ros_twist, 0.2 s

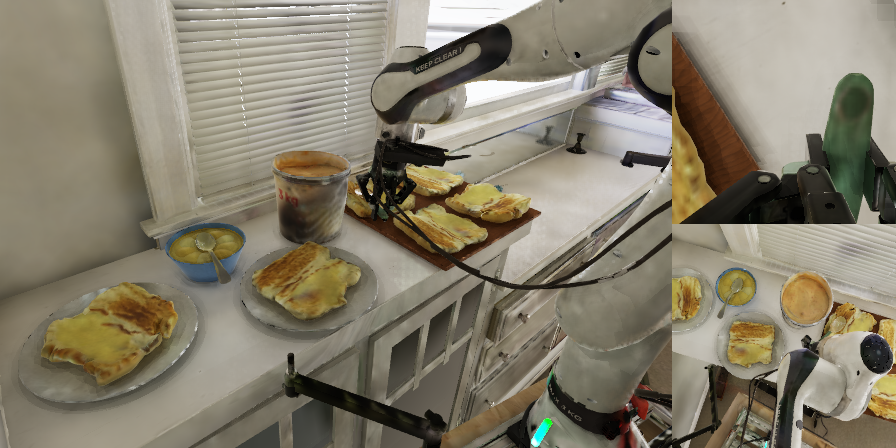R 463 126 85, -6 17 -98, 30 94 15, 21. Camera -224 604 543, 76 -41 -50, -46 -89 2

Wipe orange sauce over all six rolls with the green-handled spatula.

twist: {linear: {x: -0.079, y: 0.019, z: 0.222}, angular: {x: 0.00, y: 0.00, z: 0.00}}
gripper: {position: 0.000}
